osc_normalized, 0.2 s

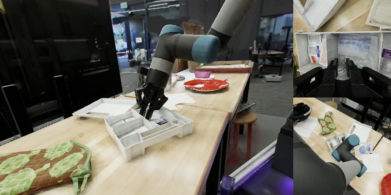R 362 337 44, 4 43 -90, -6 -90 -43, 18. Camera -61 574 266, 82 -48 -31, -53 -84 -9

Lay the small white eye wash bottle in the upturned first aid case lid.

[0.003, 0.008, -0.010, 0.000, 0.000, 0.000, 0.59]
